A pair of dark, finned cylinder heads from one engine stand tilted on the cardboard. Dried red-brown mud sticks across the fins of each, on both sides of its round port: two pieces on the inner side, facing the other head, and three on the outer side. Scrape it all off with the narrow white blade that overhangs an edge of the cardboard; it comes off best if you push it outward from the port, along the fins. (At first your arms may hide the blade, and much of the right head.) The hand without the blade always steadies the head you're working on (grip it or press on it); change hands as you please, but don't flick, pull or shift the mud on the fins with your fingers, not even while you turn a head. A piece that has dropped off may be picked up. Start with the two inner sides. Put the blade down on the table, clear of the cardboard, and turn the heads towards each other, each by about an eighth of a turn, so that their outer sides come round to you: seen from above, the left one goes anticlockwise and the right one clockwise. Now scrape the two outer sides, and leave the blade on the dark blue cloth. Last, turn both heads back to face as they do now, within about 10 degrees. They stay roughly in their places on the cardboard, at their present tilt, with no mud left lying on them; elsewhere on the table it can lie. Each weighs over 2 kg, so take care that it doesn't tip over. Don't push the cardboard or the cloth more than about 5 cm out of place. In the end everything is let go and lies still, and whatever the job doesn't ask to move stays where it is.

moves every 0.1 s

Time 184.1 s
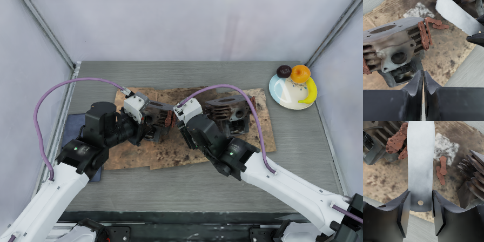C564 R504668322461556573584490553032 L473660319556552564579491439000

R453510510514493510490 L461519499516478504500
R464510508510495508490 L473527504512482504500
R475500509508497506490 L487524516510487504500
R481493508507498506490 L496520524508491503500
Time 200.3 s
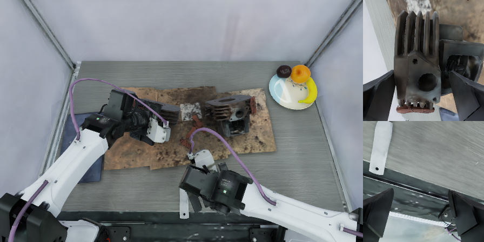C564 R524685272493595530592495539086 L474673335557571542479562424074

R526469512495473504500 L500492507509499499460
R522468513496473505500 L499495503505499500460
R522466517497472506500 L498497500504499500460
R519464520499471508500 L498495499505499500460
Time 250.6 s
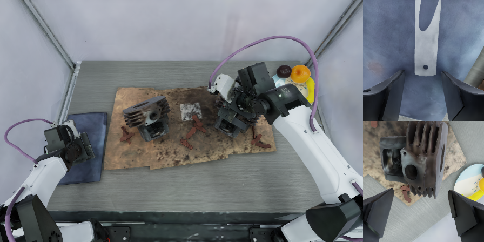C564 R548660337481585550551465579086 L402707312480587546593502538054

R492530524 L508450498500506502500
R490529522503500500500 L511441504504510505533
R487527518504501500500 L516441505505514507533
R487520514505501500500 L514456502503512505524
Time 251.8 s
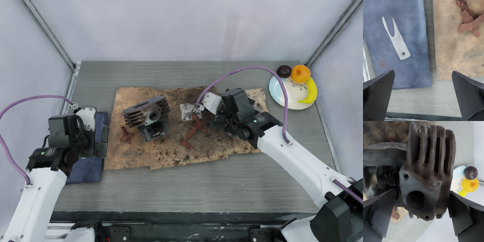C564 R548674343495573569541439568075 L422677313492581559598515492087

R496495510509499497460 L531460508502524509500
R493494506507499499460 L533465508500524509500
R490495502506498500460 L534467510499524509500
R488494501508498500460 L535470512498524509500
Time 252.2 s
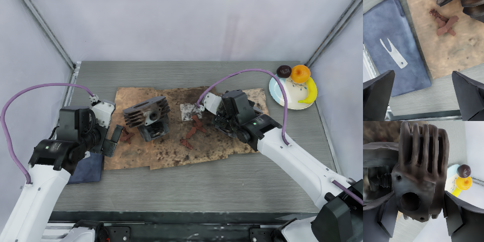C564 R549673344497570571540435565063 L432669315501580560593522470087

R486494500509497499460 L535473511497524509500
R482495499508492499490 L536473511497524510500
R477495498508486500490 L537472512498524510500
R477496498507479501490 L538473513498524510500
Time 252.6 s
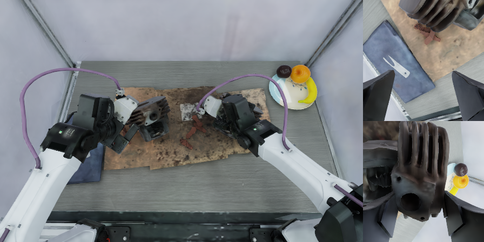C564 R550673342498567574539432562063 L445663318509582556580528446087

R477496497506475502490 L538475513498524510500
R476496498504477502490 L525481509498516507500
R477497498502475503490 L526482510499516507500
R477497496501473503490 L528483511499516507500
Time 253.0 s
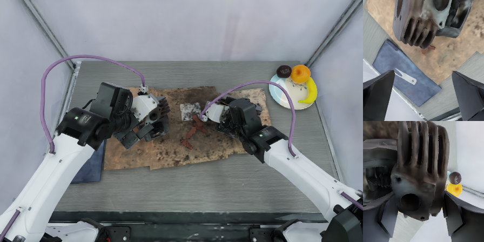C564 R550673342488564576529429565063 L456658322514585551562533429087

R477497495501475503490 L525483512500514506500
R477498493501472503490 L531486516501515505500
R476498490500470502490 L530490517501514505500
R476498490500472502490 L524490515501511503500
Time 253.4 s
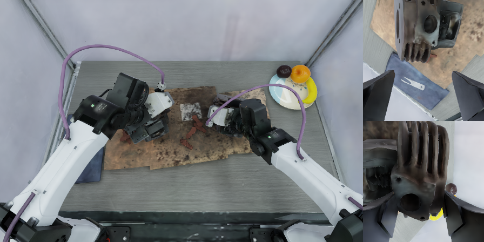C564 R550673343476563573519429568063 L465657326516586548549535420087

R477499487499470502490 L523493517502509502500
R478500484498469502490 L520497515501507501500
R479500484498473502490 L516495513502505500500
R481502481497472502490 L513498512502503499500
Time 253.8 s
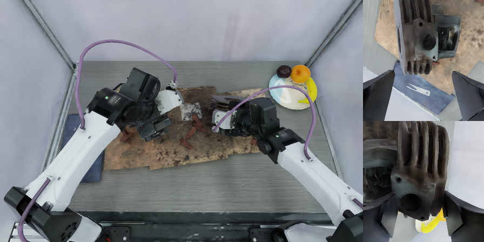C564 R549673343464563569507428569063 L470658330517587546542536417087

R483503477496471501490 L509500509
R485503478495471502490 L507497508502501497500
R487503478494472501490 L507496508502500497500
R488502482494477500490 L506497507502500497500
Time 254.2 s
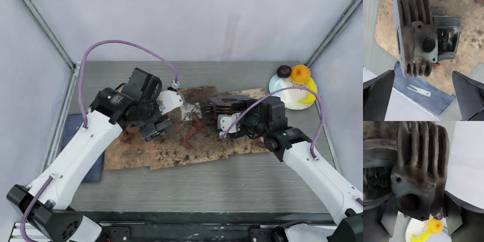C564 R549673343452562562494427569063 L471659330517587546542536417087

R488500485493481500490 L506496507502500498500
R489498490493485500490 L506495507502500498500
R489499492493488501490 L506495507502500498500
R489499495492491501490 L505495506503500498500
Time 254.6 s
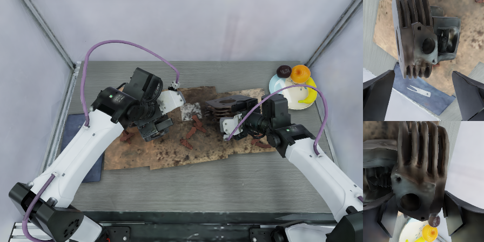C564 R548673342447564556486429569063 L471660331517587546542536416087

R489498497492493501490 L505493505503500497500
R489497499492495501490 L504492504503500497500
R490498497493495501490 L502493502
R490497496495495502490 L502495500
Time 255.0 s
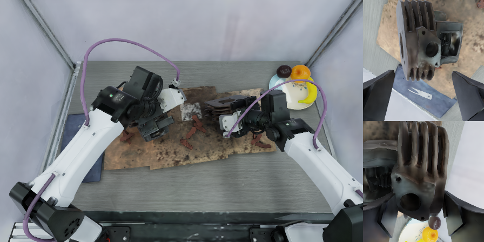C564 R548673343447567552485432572063 L472659332518586548542537417087

R491497495496495502490 L501497499
R491497495496496502490 L500499498
R491497495496496502490 L500499498
R491497495496496502490 L499499498
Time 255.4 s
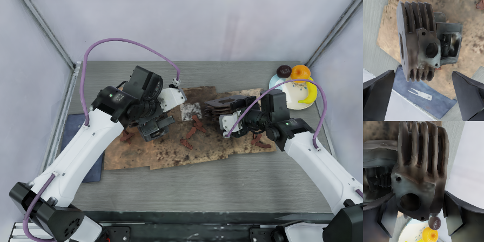C564 R548673343447567552485432572063 L472658332519586548542537417087

R491497495496496502490 L499499498
R491497495496496502490 L499499498
R491497495496496502490 L499499498
R491497495496496502490 L499499499
R491497495496496502490 L499499499
R491497495496496502490 L499499499
R491497495496496502490 L499499498
R491497495496496502490
R491497495496496502490
R491497495496496502490
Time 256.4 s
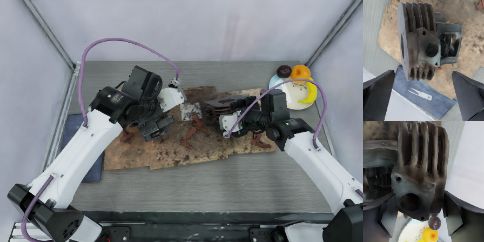C564 R548673343447567552485432572063 L472658332520585548542537417087

R491497495496496502490 L500502499
R491497495496496502490 L500503500
R491497495496496502490 L499503500
R491497495496496502490 L499503500
R491497495496496502490 L500503500
R491497495496496502490 L500503499
R491497495496496502490 L500503499
R491497495496496502490 L499503500
R491497495496496502490 L500503500
R498500499499499500525 L500508510
R505503503502503499525 L502514519501501500500
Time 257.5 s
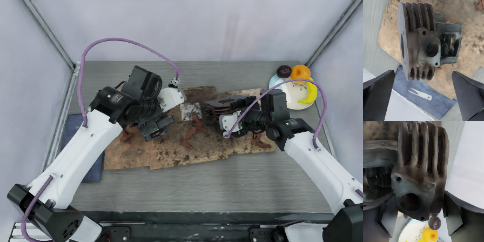C564 R548673343447567552485432572073 L472658332520585548543537418087

R504505500500502499524 L502523523500500500500
R503505498 L503530525
R504499492498499500500 L504532519501500501500
R507494486497499501500 L507530513503500502500
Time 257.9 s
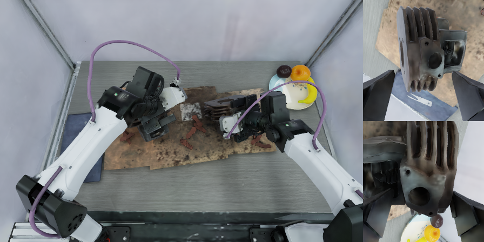C564 R549675342449569552484433573086 L473664336519585548544536418087

R512487480497499501500 L507519512512500505500
R514482475496498501500 L505508513520500508500
R518481470495503501500 L502502513526500511500
R521482467493508501500 L499492515530501511500
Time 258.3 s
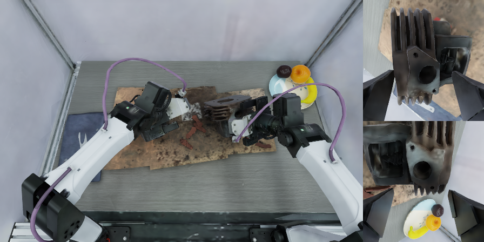C564 R555669337451569553486433573086 L474672336514582555540546421087

R514489475494507501500 L499489514523500508500
R517492473493513501500 L498490515519501508492
R521495471491518502500 L496491514517501508492
R518499476491517502500 L494493511514500507493
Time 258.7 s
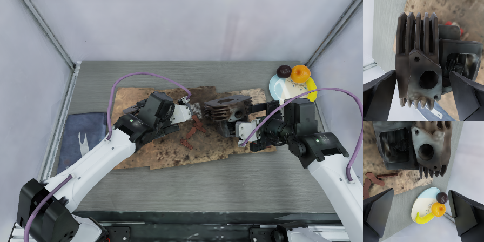C564 R561662328457570557493434575086 L474673338510572568534562430079

R519497470492520502500 L494495507509500506460
R520498467492522502500 L497494506505500503460
R516503472492519502500 L498497503502500502460
R518499469493521503500 L499498499502501502460
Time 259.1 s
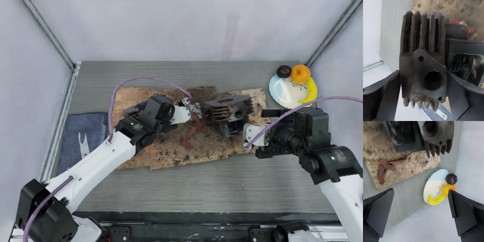C564 R568658320468571563508436576086 L473672340508569572533566433064

R517499467494521503500 L499496498504500502460
R512503473493517503500 L499496498504500502460
R513500470495518504500 L501496497505501503490
R515497470497520505500 L503496496506501503490
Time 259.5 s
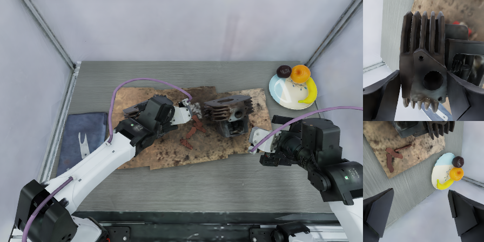C564 R573655311477570567522436574086 L474672339508568573532567433064

R515495471498520506500 L506496494506506503490
R514491472500518506500 L509496492506511502490
R510493481500514505500 L507497490504516501490
R506497488499511505500 L506498489503520501490
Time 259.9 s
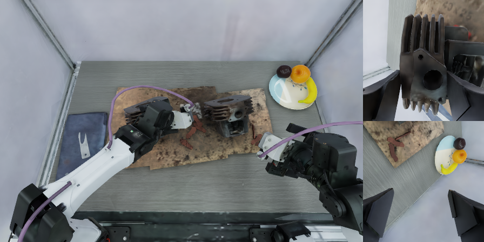C564 R577650303485567573535435567086 L475673338514564575525571435064

R502500495498508504500 L505499488501523501490
R499501499498505503500 L503499489500525500490
R497501502498503502500 L503499488499528500490
R496500503 L503500488500529500490
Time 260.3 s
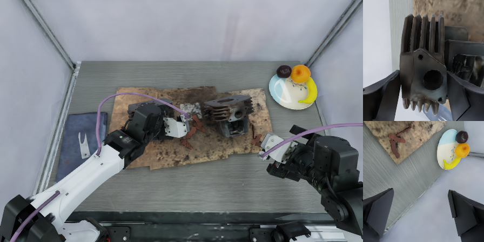C564 R579651301487567573539436566086 L476672336531564571511571431064

R495500503 L503501487500530501490
R495500504 L502502486500530502490
R496499504 L500503486499529502490
R498498503 L498505485498527502490
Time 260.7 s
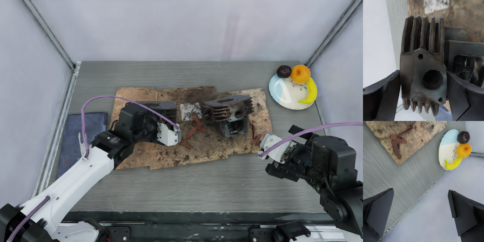C564 R578651301487568572540437567086 L476672334549563560494571430064

R499496503 L494505486498524503490
R499495502 L492505487498521504490
R499496501 L492504492497516504490
R500496500 L492503497497512505490
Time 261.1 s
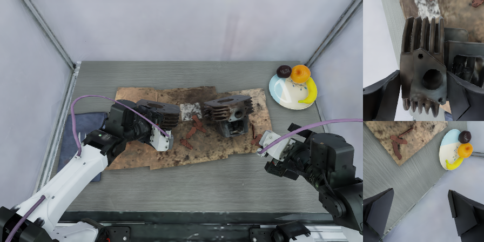C564 R578651302487569572541438567086 L476672333559563551482572433064

R500498500 L492501502497507505490
R500498500 L491501504497504505490
L493501506496503505490
L496500507497503505490
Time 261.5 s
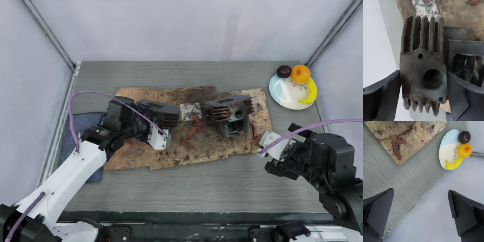C564 R578651302487568572541437567086 L475672333560565547479569431063

L497500509496502506490
L499501507498503505490
L501501505499503505490
L501501503500504504490
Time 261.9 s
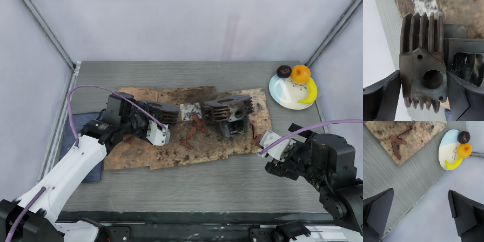C564 R578651301487568572541437566086 L474672335558567546479567429063

L501501503501504504490
L501501503501504504490
L502501503501504504490
L502501502501504503490
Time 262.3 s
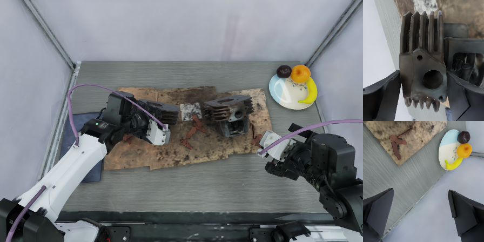C564 R578651301487568572541437566086 L473672335557569546477566429063

L503501501501504502490
L504501500500503500490
L504501500
L504501500
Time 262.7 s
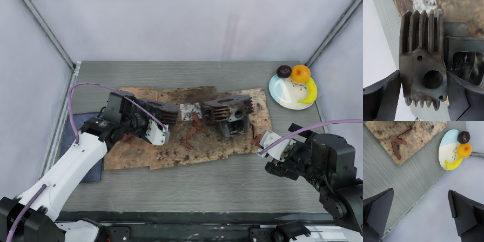C564 R578651301487568572541437566086 L473672336556570545475566429063

L504501500
L504501499
L504501499
L500501500500500500524
L496502500500498501525
